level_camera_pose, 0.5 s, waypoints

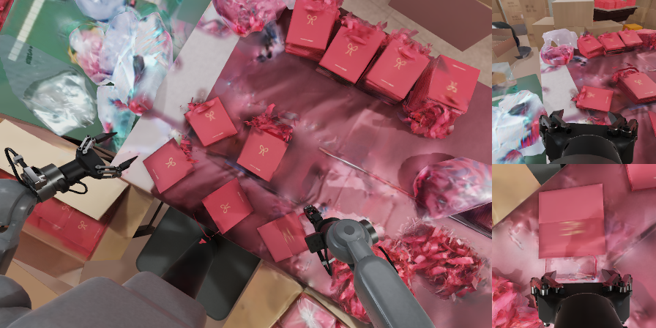R 221 920 -118, -3 100 -2, -40 0 92, 89. L -334 733 120, 60 59 55, 67 1 -74, 89. Camera 951, 0 100 9, 100 0 0
R555730220497600498460500592089 L416683280560559555567501426089

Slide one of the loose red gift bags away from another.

R555733220497600498459500591089
